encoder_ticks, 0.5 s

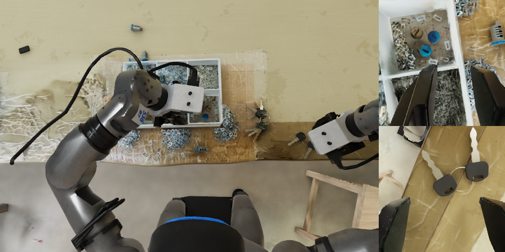R joints -111 -86 125 25 43 -39 81, 239 -264 37, -15 26 -95, 91 41 -3, 55. L joints -105 54 -72 8 -36 43 -76, 294 40 78, -10 -46 -88, -99 16 3, 27. Camera 138 -1 690, 21 5 -98, 0 -100 -5
780,1071,3466,2333,2535,1600,2964,55,852,2662,1232,2133,1635,2537,1178,27

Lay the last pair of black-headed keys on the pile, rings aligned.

771,1072,3475,2338,2540,1597,2964,55,850,2662,1244,2129,1634,2542,1181,26
